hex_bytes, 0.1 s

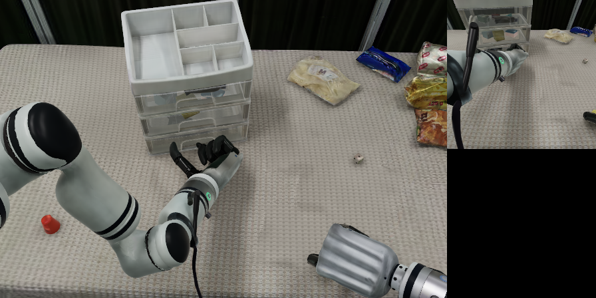R 202 692 249, 4 99 14, -96 0 29, 23, tips -21 102 110, -40 124 136, -36 84 80, -50 86 65, -64 81 48. L -67 666 472, -67 21 71, 66 61 44, 64, tips -1 88 130, 15 140 148, 18 85 84, 34 85 74, 52 85 66. Camera 712, 1 82 57, 100 -1 0

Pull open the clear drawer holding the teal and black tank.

800800800800800800C6F80080080080080080080080080080080080080080080081080981080B80D80152A800800800800800800800800800800800800800800800
